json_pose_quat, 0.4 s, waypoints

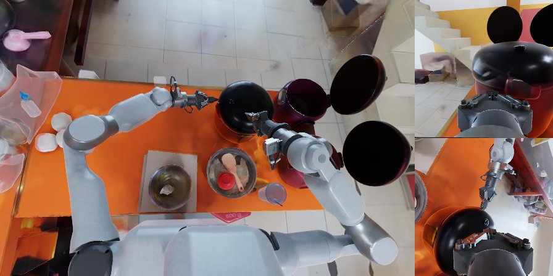R 464 -236 364, 66 27 -70, 65 28 71, 0. L 619 -169 161, 21 -95 -25, -98 -21 0, 0. Camera 154 25 1076, 28 -14 -95, -1 -99 15
{"right": {"position": [0.464, -0.236, 0.364], "rotation": [0.217, 0.508, 0.770, 0.318], "gripper": 0.000}, "left": {"position": [0.619, -0.169, 0.161], "rotation": [0.383, 0.617, -0.496, 0.476], "gripper": 0.000}}

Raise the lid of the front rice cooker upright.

{"right": {"position": [0.464, -0.237, 0.364]}, "left": {"position": [0.618, -0.171, 0.170], "rotation": [0.386, 0.617, -0.494, 0.476]}}
